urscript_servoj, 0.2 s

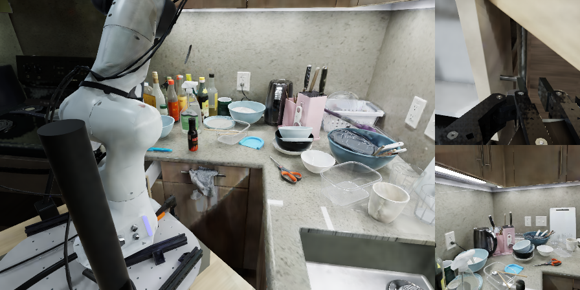R joints 20 32 48 -153 -135 157 71, 26 367 -37, 6 33 -94, -83 -51 -24, 21. Camera -192 -524 544, 64 61 -47, 69 -72 0
servoj([0.3552, 0.5525, 0.8308, -2.6730, -2.3516, 2.7368, 1.2369])
rq_move(195)

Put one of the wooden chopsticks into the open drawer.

servoj([0.2146, 0.3336, 0.8907, -2.7261, -2.2883, 2.8658, 1.3003])
rq_move(196)
